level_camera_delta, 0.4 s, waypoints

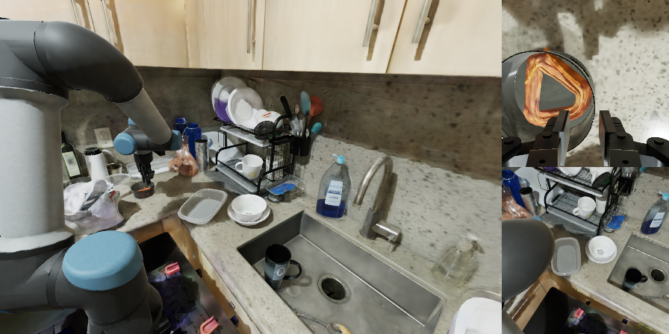R -477 482 856, -12 99 9, 77 15 -62, 22. Camera 579, 1 42 91, 100 -3 0

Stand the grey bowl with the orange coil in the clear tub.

R482519481500553500501
